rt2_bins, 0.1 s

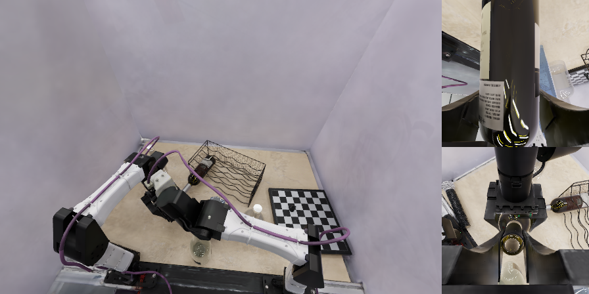R 175 158 301, 57 67 -49, 79 -61 8, 29. L 204 176 189, -12 -26 -96, 78 -62 7, 74. Camera -94 -27 873, 70 3 -72, 8 -100 3

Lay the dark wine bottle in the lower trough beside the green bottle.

0 126 132 128 134 122 123 255 130 135 131 138 119 123 159
